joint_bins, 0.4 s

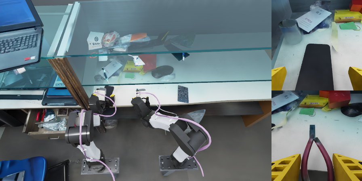R joints 41 91 41 17 31 20, 365 -23 88, 88 6 -47, 6 -100 -2, 46. L joints 3 100 29 50 11 4, 423 208 55, 92 -14 -36, -16 -99 0, 93. Camera -132 -1 956, 54 0 -84, -4 -100 -3

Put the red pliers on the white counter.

130 169 156 137 131 128 109 128 128 128 128 128 128 255
